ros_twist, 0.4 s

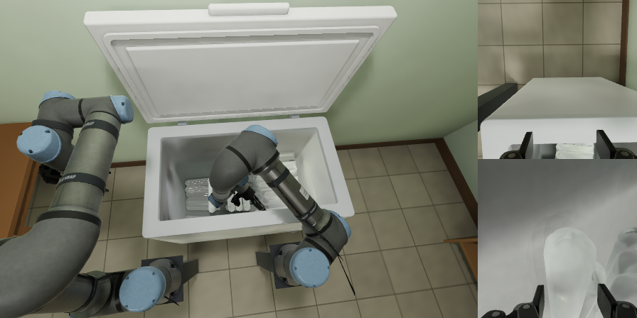R 275 -227 428, -62 -64 -45, 58 1 -81, 54. L 351 409 910, 0 0 -100, 100 0 0, 64. Camera 78 1 1688, 38 -9 -92, -11 -99 5

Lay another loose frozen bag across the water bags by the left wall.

right_twist: {linear: {x: -0.015, y: -0.015, z: -0.009}, angular: {x: 0.00, y: 0.00, z: 0.00}}
right_gripper: {position: 0.054}
left_twist: {linear: {x: 0.000, y: 0.000, z: 0.000}, angular: {x: 0.00, y: 0.00, z: 0.00}}
left_gripper: {position: 0.064}
